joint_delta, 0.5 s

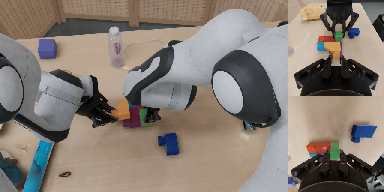R joints 5 15 18 -145 32 162 37, 425 -47 56, -1 27 -96, -100 0 1, 29. L joints 29 21 -40 -143 -66 150 97, 433 68 64, 2 -66 -75, -100 -2 -1, 23. Camera -152 37 1078, 53 -7 -84, -13 -99 0

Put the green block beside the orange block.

R467448480485495457466471 L477390450454459462444477
